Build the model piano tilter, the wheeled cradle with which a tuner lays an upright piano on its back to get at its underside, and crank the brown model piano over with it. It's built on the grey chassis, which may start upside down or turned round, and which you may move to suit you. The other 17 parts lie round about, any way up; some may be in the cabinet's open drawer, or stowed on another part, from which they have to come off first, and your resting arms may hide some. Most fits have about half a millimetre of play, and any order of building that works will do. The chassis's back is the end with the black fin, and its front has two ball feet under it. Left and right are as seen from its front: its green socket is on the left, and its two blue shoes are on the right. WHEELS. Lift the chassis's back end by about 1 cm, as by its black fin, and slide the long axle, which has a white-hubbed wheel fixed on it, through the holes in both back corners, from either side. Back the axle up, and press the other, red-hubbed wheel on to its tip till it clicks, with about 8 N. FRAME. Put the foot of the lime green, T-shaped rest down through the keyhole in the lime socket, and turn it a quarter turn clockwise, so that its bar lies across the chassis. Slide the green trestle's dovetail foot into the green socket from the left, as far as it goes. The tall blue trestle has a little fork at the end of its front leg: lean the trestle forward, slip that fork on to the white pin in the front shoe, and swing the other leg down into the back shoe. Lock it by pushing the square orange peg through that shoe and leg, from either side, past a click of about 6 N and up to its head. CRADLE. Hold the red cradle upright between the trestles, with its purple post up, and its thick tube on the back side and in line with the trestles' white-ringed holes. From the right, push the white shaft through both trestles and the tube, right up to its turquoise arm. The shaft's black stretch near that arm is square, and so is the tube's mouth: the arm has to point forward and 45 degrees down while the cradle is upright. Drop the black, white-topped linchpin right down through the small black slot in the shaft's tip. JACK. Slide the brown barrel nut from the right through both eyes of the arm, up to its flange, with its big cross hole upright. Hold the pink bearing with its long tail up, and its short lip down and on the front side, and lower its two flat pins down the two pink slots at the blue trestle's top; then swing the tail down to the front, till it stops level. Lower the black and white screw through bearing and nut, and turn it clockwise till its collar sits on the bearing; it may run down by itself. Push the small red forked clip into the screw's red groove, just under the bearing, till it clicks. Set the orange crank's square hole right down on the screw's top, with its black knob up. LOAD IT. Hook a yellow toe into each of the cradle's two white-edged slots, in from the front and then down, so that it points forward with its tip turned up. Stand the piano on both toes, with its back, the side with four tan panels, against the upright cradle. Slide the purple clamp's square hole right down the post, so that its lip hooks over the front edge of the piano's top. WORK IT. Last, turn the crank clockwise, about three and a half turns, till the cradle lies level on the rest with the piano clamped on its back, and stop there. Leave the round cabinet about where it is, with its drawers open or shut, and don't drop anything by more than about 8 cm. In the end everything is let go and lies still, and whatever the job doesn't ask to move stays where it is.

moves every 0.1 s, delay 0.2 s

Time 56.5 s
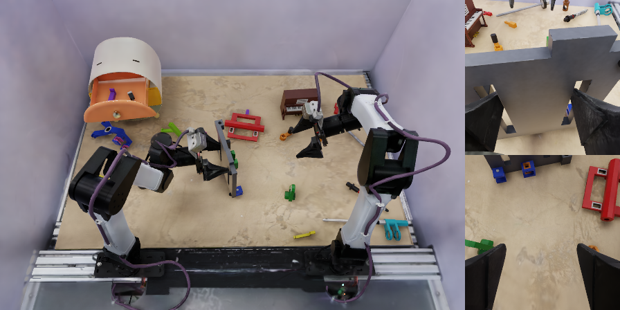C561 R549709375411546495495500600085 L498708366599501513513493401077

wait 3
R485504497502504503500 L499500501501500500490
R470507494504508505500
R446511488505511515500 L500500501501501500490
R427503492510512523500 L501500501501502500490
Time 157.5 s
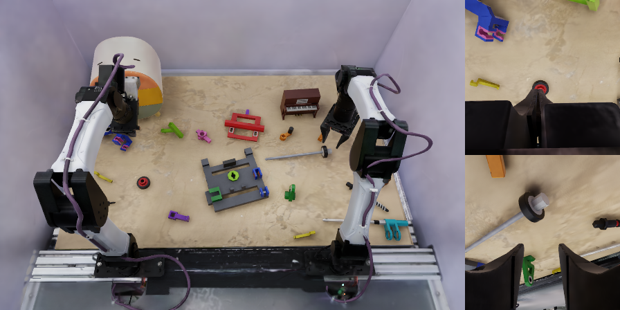C561 R579721386506599488579488440042 L426699384502591542600497503000

R512500507511553493500
R512499507511546493500
R511500508510540494500
R511500508509532495500
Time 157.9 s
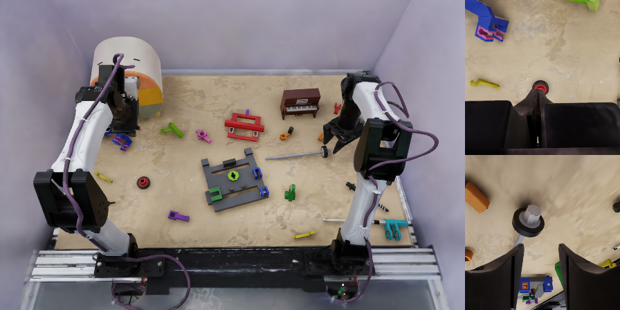C561 R581725387505599486542486411042 L426699384502591542600497503000

R510501506508525495500
R510497505507517496500
R509493504506511496500
R509490504506507497500
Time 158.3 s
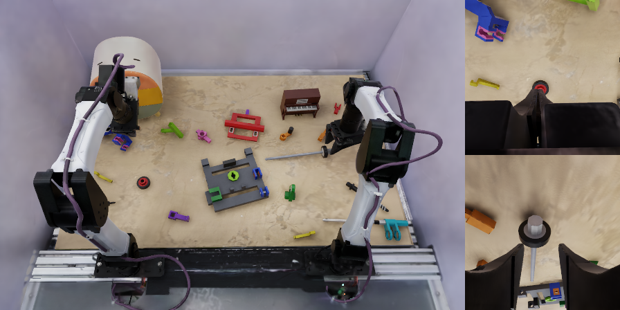C561 R583729389505599488514487402042 L426699384502591542600497503000

R509490503505505497500
R509490502505504497500
R508489501505504497500
R508490501504503497500
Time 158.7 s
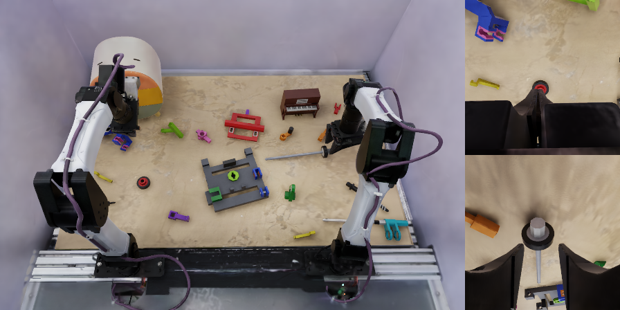C561 R583729390505599489510489401042 L426699384502591542600497503000

R505494500503502498500
R502499500
R500504499
R499504499
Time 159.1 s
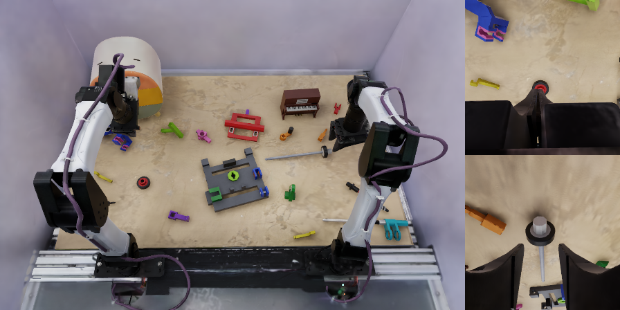C561 R585725390507600494507493400042 L426699384502591542600497503000

R499502500
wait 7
R499509500497499500500
R499517500496499501500
R499517500496499501500
R499521500495499500500
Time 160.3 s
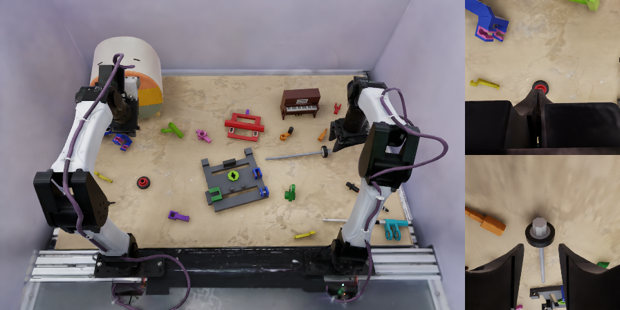C561 R586726390508599493507493400042 L426699384502591542600497503000

R499520501496499500500
R499520501496499500500
R499519501496499500500
R499517501496499500500
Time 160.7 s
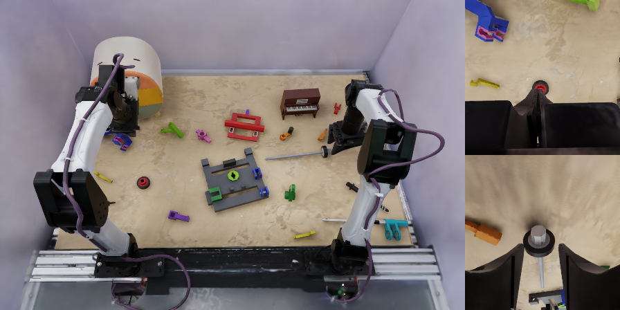C561 R586731390507599490507489401042 L426699384502591542600497503000

R499515501497499500500
R499514501497499500500
R499513502
R499512502497499500500
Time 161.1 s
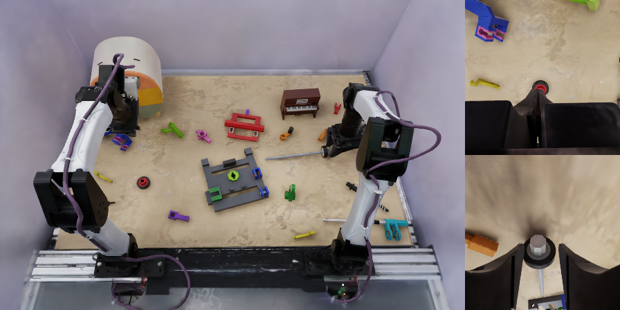C561 R585735389507599486507486401042 L426699384502591542600497503000

R499510502
R499508502
R499504502
R499502503
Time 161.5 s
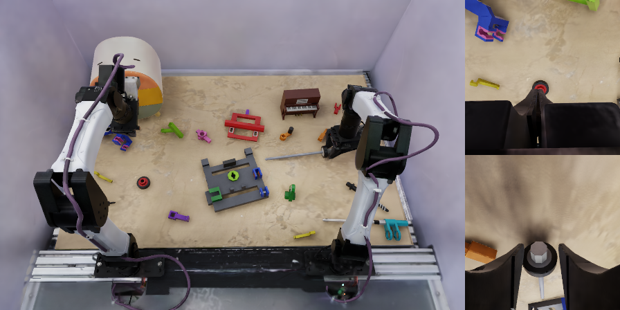C561 R585737389506599484507484402042 L426699384502591542600497503000

R499502503
R499502503
R500502502
R499502500
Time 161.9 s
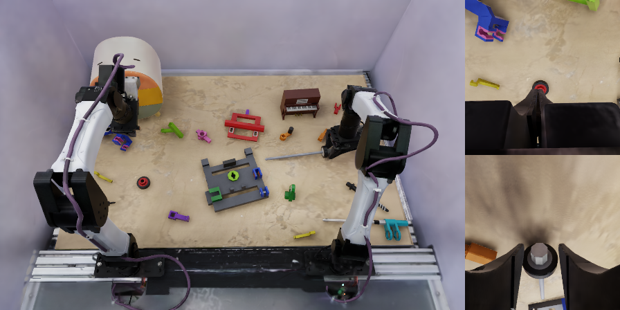C561 R586738389506599484507484402042 L426699384502591542600497503000

R499501499
hold
hold
hold
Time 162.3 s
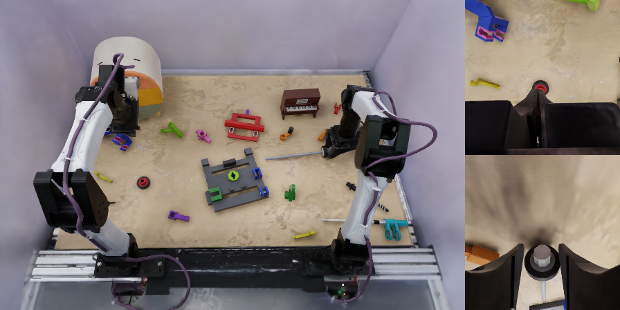C561 R586738390507598484507483402042 L426699384502591542600497503000

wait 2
R499500499500500500460
R499500499500500500460
R500500500500500500472
R500500500500500500484
R500500500500500500483
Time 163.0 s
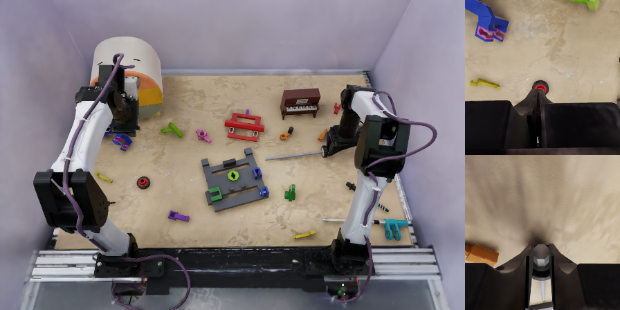C561 R586738390507598484507483402018 L426699384502591542600497503000

R500500500500500500483
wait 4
R500494499 L514505499504505496500
R499487498 L527510497508511493500
R498472500499499501490 L549517495515521487500
R496458503500497503490 L567513498524529482500
R484455525502488511490 L577509504530535478500
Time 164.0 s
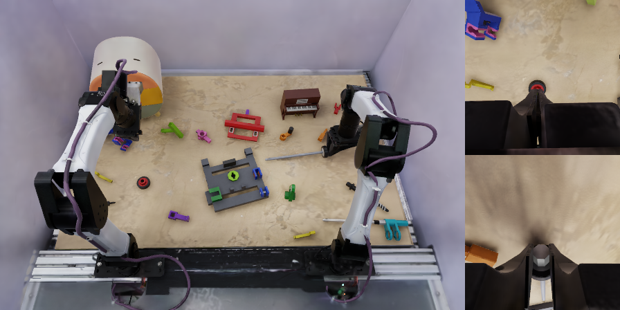C561 R586738389507598483507482402018 L429704381506591541600493500000

R473460542502479519490 L581507510534538476500
R464490545504480515490 L581505514535539476535
R459521536505485509490 L582504513536540476535
R466534508500491506490 L582499513537541476529
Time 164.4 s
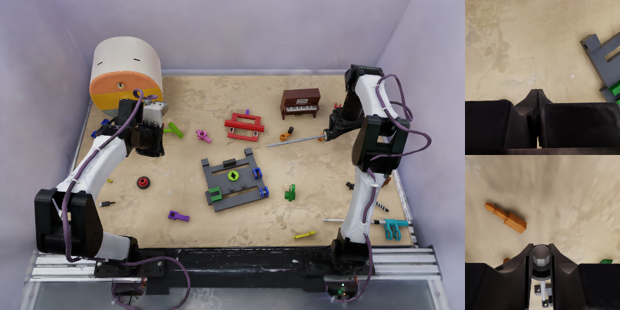C561 R584724403505600492517491402018 L449715375536580549592477469002

R478530506502495505490 L582496512538542476500
R491523509504499505490 L581497511537542477500
R498520507504501504490 L580499506536542477500
R500513506503501504490 L568493505533536480500
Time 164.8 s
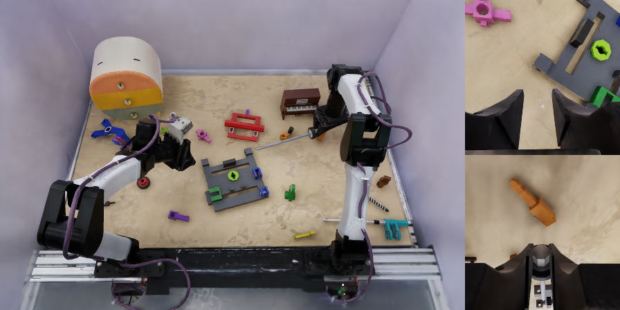C561 R574733406503600491529491405018 L471723373568557546569471434034

R500508505503501504490 L556487505531531482500
R500503505503501504490 L540480505527523485500
R499502503502501504490 L530480504522518488500
R499501501501501504490 L520481503516512491500
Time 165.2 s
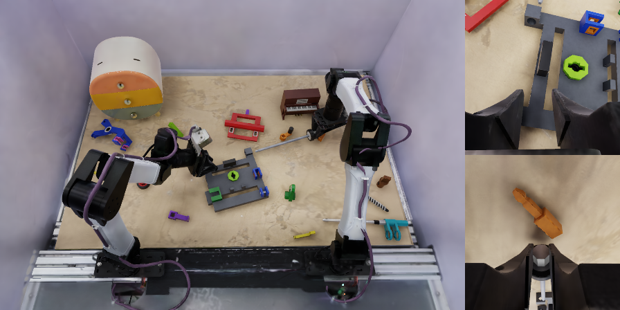C561 R574736407503600493529493405018 L489729373588537530540478411034

R499501501501501504490 L513483503512508494500
R500500501501501504490 L509485503509506496500
R500500500501500503490 L507488502507505497500
L507490502506504497500
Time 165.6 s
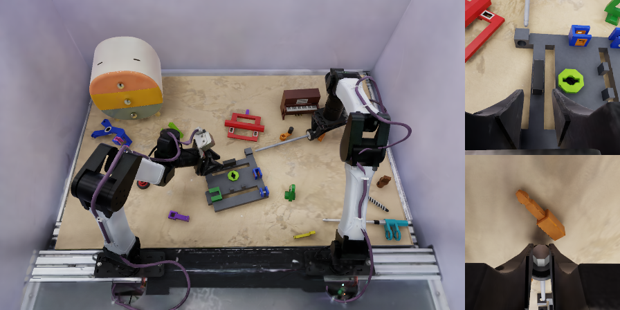C561 R574737408502600494529493404018 L493726373593528526531485406034

R500498500 L506490502506504497500
R499496501 L506492502505503498500
R499496501 L504494502503502499500
R500496501 L503497502
